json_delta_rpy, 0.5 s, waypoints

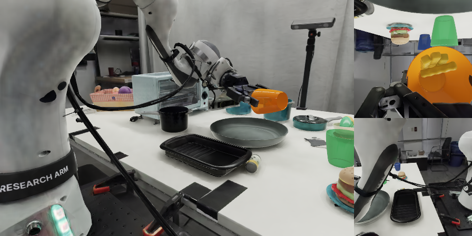R 581 -98 137, -25 -93 -28, 97 -26 -1, 77. Camera -60 -392 279, 66 70 -26, 72 -69 -4

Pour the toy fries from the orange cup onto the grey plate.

{"arm": {"position": {"x": 10.0, "y": 0.6, "z": 7.7}, "rotation": {"roll": -7.1, "pitch": 1.9, "yaw": 0.5}, "grip": 0.43}}
